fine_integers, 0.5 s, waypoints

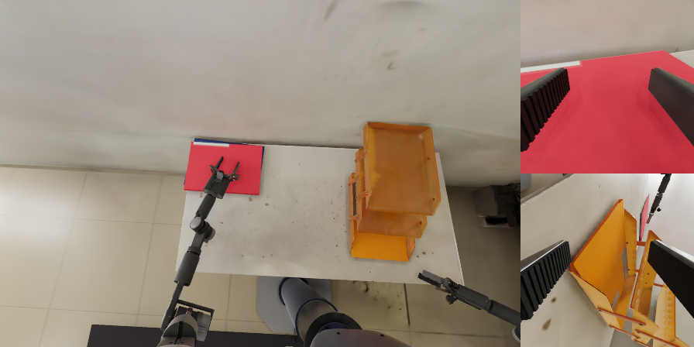R 196 -403 81, 42 81 -40, 20 35 92, 73. L 653 384 43, 91 -30 -29, -31 -95 1, 73. Camera 265 226 1119, 29 2 -96, 4 -100 0
19573,-40270,8056,5910,23642,15510,7258,65339,38394,4326,23494,-3699,17417,7344

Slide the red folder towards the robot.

19572,-40269,8056,5915,23643,15511,7466,65299,38415,3928,23496,-3694,17422,7480
